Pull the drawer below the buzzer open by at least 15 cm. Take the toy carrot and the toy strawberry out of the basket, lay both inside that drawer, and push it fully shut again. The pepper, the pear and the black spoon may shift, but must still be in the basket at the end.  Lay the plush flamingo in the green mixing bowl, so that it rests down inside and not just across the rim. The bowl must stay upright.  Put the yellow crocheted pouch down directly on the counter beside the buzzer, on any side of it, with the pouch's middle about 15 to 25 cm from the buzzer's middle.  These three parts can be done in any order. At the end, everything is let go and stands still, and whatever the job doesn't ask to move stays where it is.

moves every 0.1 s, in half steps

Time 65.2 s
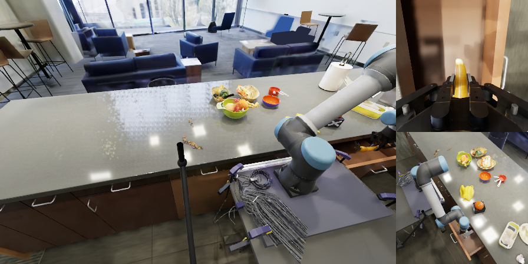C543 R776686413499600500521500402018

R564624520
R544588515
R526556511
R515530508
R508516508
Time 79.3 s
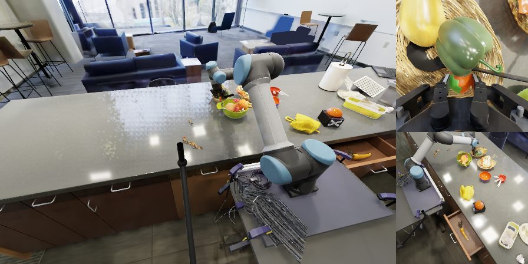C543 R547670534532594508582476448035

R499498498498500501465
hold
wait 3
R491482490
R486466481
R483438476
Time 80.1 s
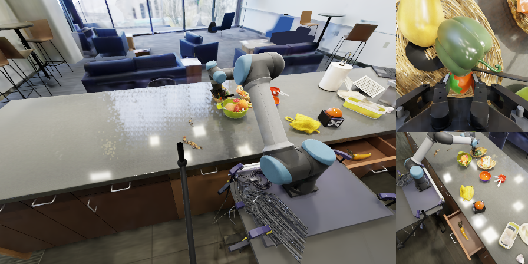C543 R547669533533594507582476448035

R480412472
R492382465502500501490
R505362457503502503490
R536360444504506505490
R565366434502510506490
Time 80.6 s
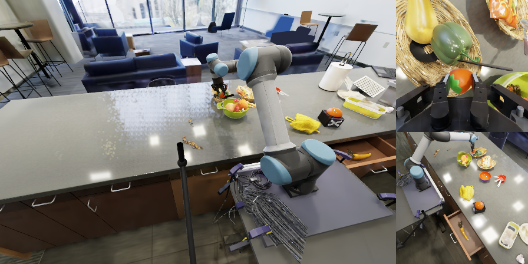C543 R548654527532595507581476447035

R588374428502514508490
R603380423502516508490
R611384421502516508490
R615384420502516508490
R609392424502516508490
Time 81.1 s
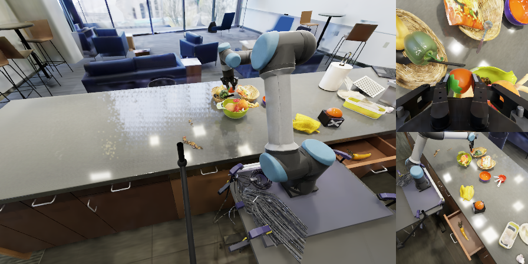C543 R563638516529596504578479440035

R604398427504516507490
R576422445504512505490
R550446463503508503490
R525464478
R511478489
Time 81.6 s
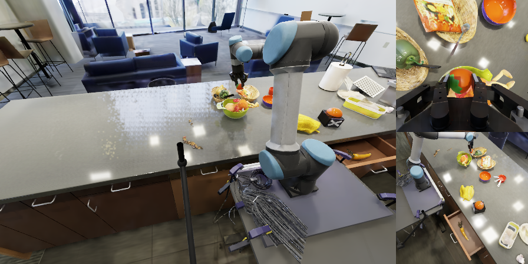C543 R574628508527596504574481436035

R503484495
R499488498
R499490498
R498492501
R498496501
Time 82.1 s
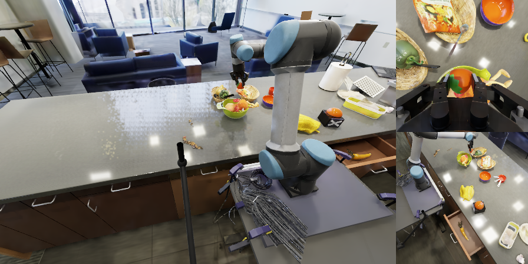C543 R574627508527596504574482435035

hold
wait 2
R509502502
R537506506499502502490
R579512509497506503490
R634518510495510505490
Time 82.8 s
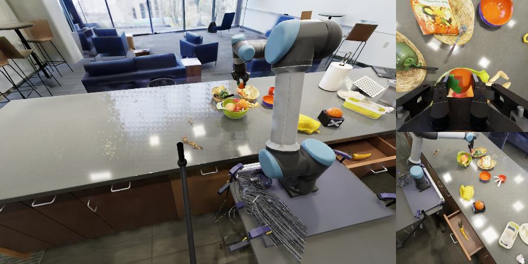C543 R578627508526596503574482435035

R691526507493516506490
R745532498494520508490
R704526495496518507490
R737532479496520507490
R769536460494524510490
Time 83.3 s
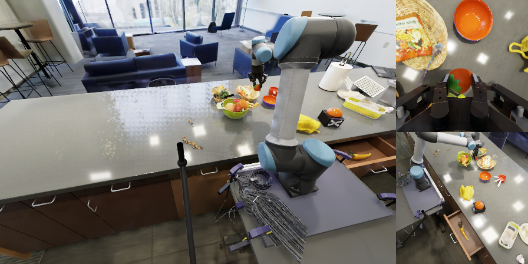C543 R609631508523597498568483429035

R722530463496520507490
R761536437496524509490
R693528448498518509490
R735534420499522511490
R771540385499526513490
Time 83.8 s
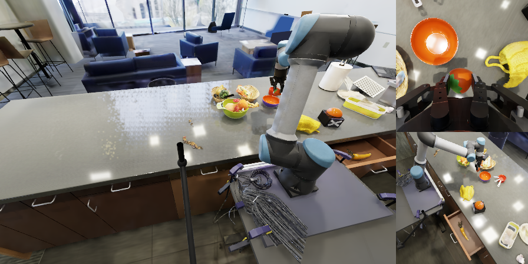C543 R644636501518598494561484422035

R725532399499522511490
R752538363499526513490
R684528392500520508490
R711534356501524510490
R729540317503528512490
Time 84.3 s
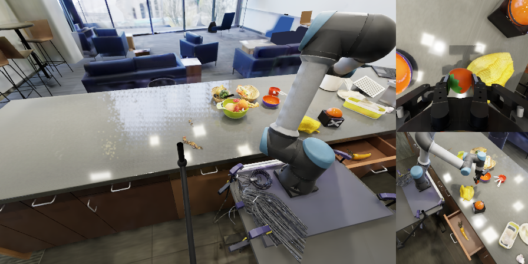C543 R679641483511599492552487415035

R685534344503522510490
R696538310505526509490
R639528357504520507490
R648532325506522507490
R650534296507526509490
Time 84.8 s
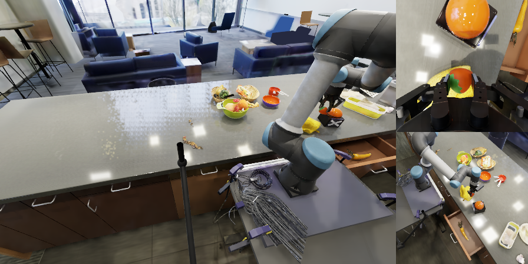C543 R706645458505600493542491409035

R621528331506520507490
R618530307506522507490
R608530299508524506490
R598532288508524506490
R587532291509524504490
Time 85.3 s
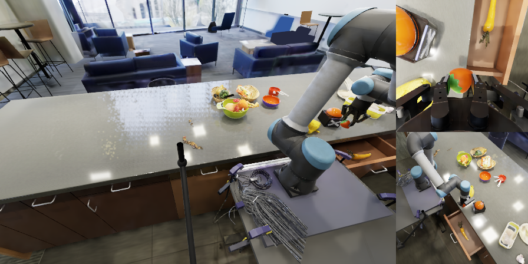C543 R724650428501600496531496405035

R569528310509522504490
R551524342507518502490
R534518383504512501490
R518512424502508501490
R510506456
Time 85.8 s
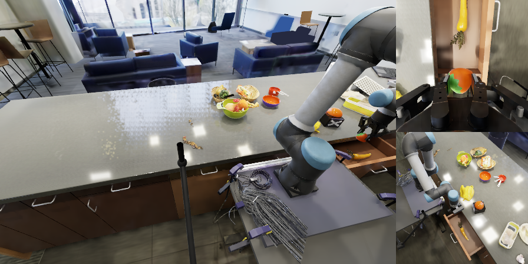C543 R732653407500600500523500403035

R504504478
R501502489
R500502494
R499502496
hold
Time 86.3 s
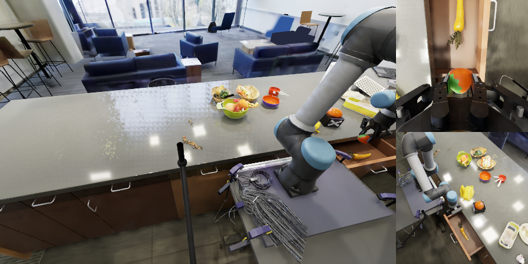C543 R732653405499600500522500402035

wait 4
R505520503
R511570503
R518638505
R516704504
R504746501
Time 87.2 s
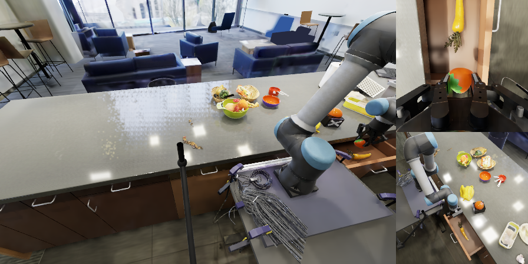C543 R734667405500600500522500402035

R496702501
R485692498
R479652498
R483608499
R485570498
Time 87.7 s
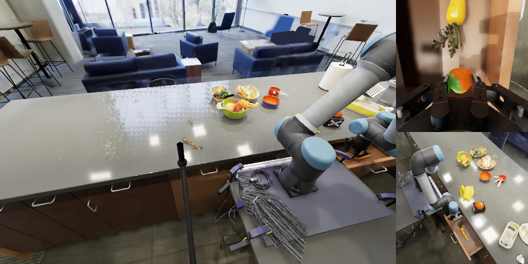C543 R733693405500600500522500402035

R489540499
R494522500
R496512501
R496508501
R498506501
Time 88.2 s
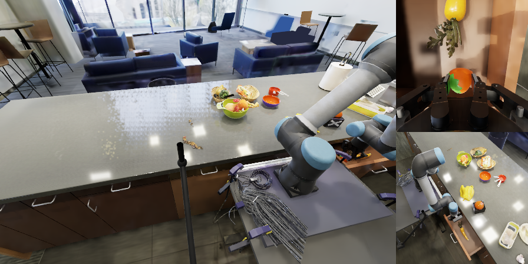C543 R732696404500600500522500402035

R498504501
hold
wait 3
R501506502
R501516502
R501524502
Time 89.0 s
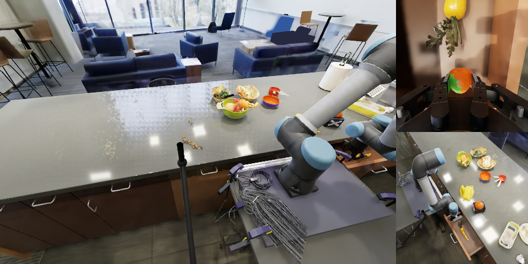C543 R732698404499600500522500402035

R502530501
R502528501
R502526501
R502518501499500498521
R502512501499500498521
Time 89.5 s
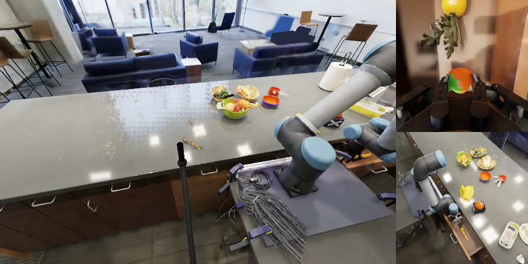C543 R732702404499600500522500402035

R502506501499500498521
R502502499500500500521
R502500499500500500517
hold
hold
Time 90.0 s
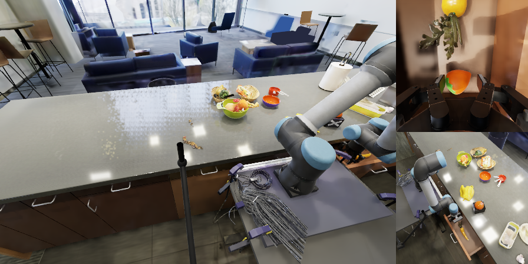C543 R732702405500600500522500402056

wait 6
R500470500
R500440500
R510402493504500499460
R521372486506500500460
R547366466511500501460
R571370449518500503490
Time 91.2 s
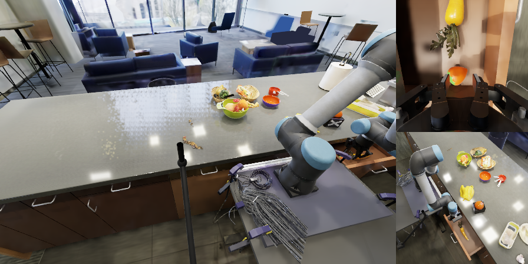C543 R735689403499600502522502402033

R593378432522500504460
R608384424524500506474
R607392422524500504484
R606400425524500504484
R577426443519500503500
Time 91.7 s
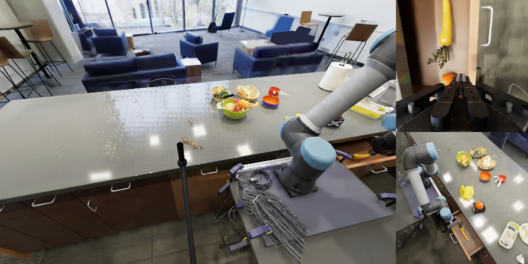C543 R749672393496599514522514403001

R554448462513500501500
R531468479508502500500
R516482489
R509490493
R505492496
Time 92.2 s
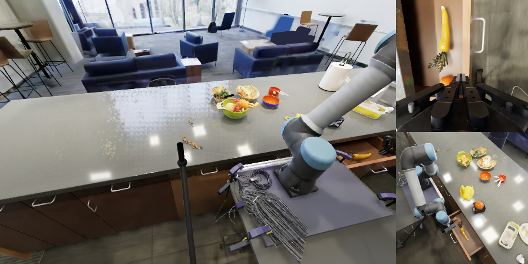C543 R754668389496598518521519404001

R503494497
R502496499
hold
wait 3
R515520494502498501499
R551564475512498505499
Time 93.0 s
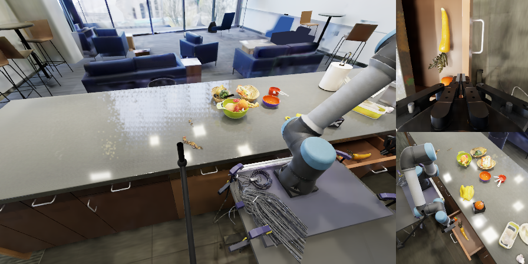C543 R755667389496598519521519404001

R595626446525498508499
R629686418536498511499
R609664428531500508499
R604678419533500507499
R578652430528502505499
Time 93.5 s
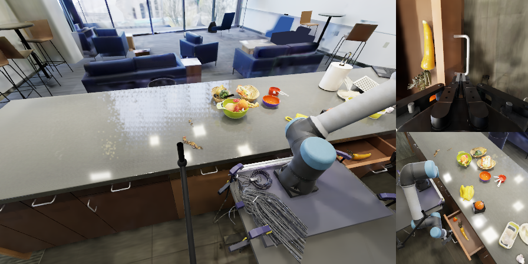C543 R771689379492594533521534408001

R554614449522502504499
R532578466513500503499
R515546481507500502499
R506526490
R501516496
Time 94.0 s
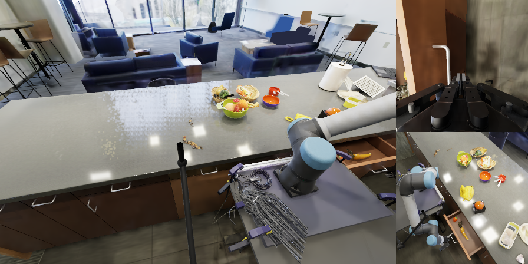C543 R777699374491592539520540411001

R499510498
R498508499
R498506501
hold
hold
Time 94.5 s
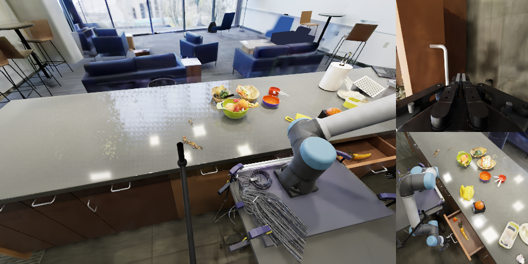C543 R776701374491591539520540411001

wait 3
R499508504
R498520507
R498532509
R497536511
R496538516
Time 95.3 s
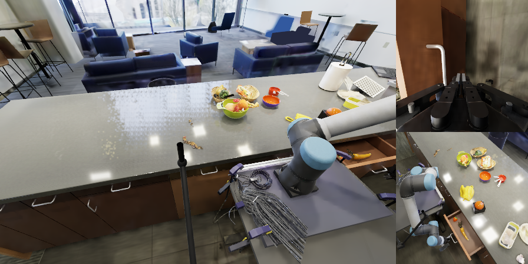C543 R776704374491591539519540411001

R495538520
R494528531
R492520540502500499499
R490512546
R487508549504500501499
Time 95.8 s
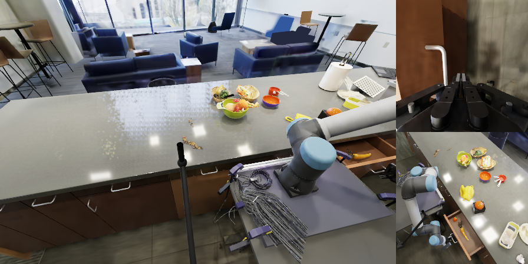C543 R776707378491591540519541411001

R485506552
R488506545
R486506547504498501499
R487506549506498500499
R485504552507498502499
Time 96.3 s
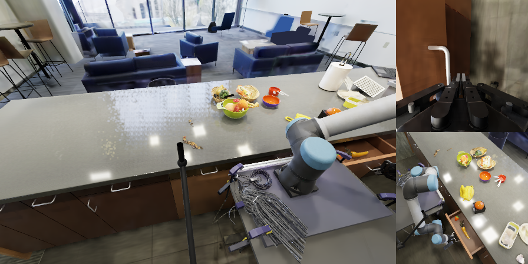C543 R774708385491590542519543412001

R484504554507500502499
R484504554507500502499
R484504554507500502499
R484504554507500502499
R486504546507500502499
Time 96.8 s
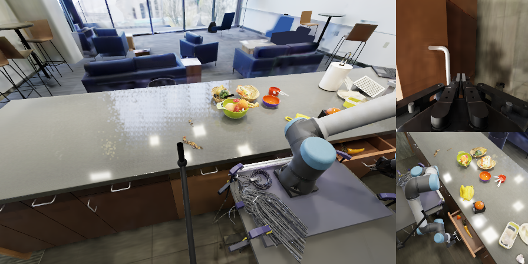C543 R773708392490589545519546413001

R486504547507498502499
R486506547507498502499
R485506550507498502499
R484506552507500502499
R484504554507500502499
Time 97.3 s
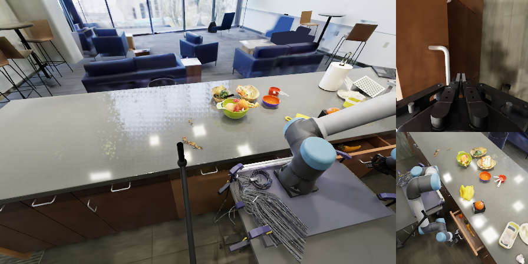C543 R771708398489587548519549415001

R484504554509500502499
R484504554509500502499
R486504546507498502499
R486504546507498502499
R486504546507498502499
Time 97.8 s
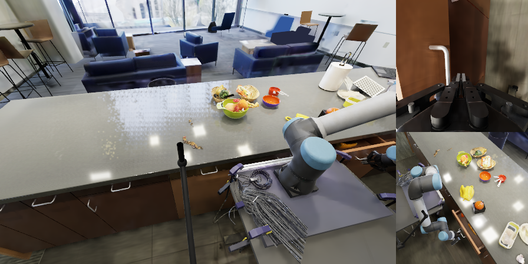C543 R770708405489585551518552417001

R485504550507500502499
R485504552507500502499
R486504554507500502499
R484504554507500502499
R484504554507498502499
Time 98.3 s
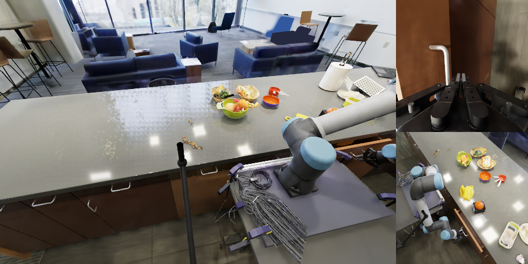C543 R768709412488583554517555419001

R486502546506498500499
R486502546
R488502547
R487502549
R485502552502500501499
